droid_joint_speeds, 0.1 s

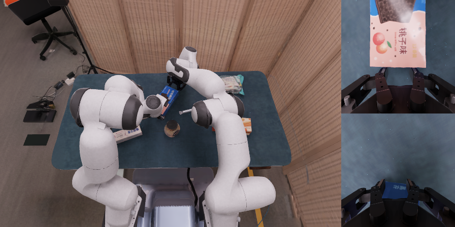R joints 12 62 7 -61 14 118 -12, 708 27 32, -15 29 -94, -43 -88 -21, 45. L joints -18 21 11 -140 67 177 -93, 494 131 31, 32 7 -94, -42 -88 -21, 45. Camera -124 -10 1124, 50 4 -86, 6 -100 -1

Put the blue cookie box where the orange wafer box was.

[0.00, -0.05, 0.01, -0.07, 0.00, 0.04, 0.01, 0.47, 0.07, -0.03, -0.09, 0.00, -0.14, -0.05, 0.14, 0.47]
